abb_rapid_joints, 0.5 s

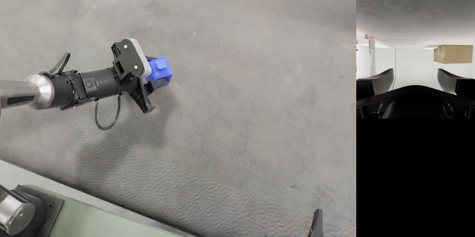R joints 5 0 1 8 18 -8, 177 -276 151, 97 13 -22, -13 99 0, 86. L joints -10 100 -35 45 -33 -14, 379 152 87, 69 -50 -52, 66 72 19, 46. Camera 8 -33 793, 37 13 -92, 34 -94 0
T_ROB_R: MoveAbsJ [5.1,0.2,1.3,8.0,18.4,-8.2], vmax, fine, tool0;
T_ROB_R: g_MoveTo 85.8;
T_ROB_L: MoveAbsJ [-9.6,100.4,-35.1,45.4,-32.6,-13.9], vmax, fine, tool0;
T_ROB_L: g_MoveTo 45.9;

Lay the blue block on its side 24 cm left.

T_ROB_L: MoveAbsJ [-23.1,94.6,-48.5,22.9,21.2,8.1], vmax, fine, tool0;
T_ROB_L: g_MoveTo 0.0;
